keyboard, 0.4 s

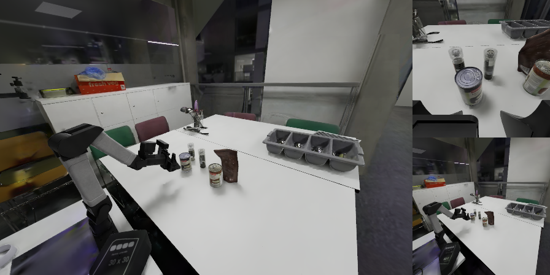R -214 489 704, 67 39 63, 69 0 -73, 74. Camera 586, -3 41 91, 100 6 0

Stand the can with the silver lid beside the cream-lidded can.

> a1 f10 w39 q1
